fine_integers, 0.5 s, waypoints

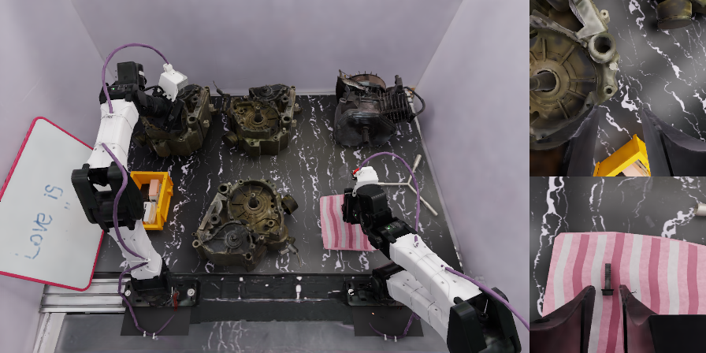R 241 -236 59, 77 11 -63, 13 -99 -2, 24. L 453 288 200, 52 -42 -74, -63 -77 0, 40. Camera -183 18 949, 51 0 -86, 0 -100 0
24148,-23611,5911,-27674,-1693,-13176,2410,45274,28760,20033,25678,-9204,9884,4001

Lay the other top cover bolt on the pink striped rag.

30516,-24252,10470,-25430,1069,-14294,2412,45260,28738,20014,25665,-9219,9877,4046
